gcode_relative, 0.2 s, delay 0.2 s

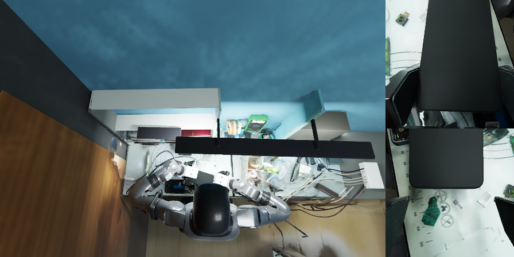R 147 -50 61, 17 64 -75, 97 -26 -1, 81. L 172 68 71, -16 -61 -78, -97 24 1, 71. Camera 54 54 1105, 35 2 -94, 2 -100 -2

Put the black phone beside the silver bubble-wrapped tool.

T1 G91 G1 X-5.9 Y-5.8 Z19.9 A6.6 B-1.6 C-0.2 S81.8
T2 G91 G1 X8.7 Y39.4 Z-1.2 A-2.1 B-0.2 C10.2 S54.6
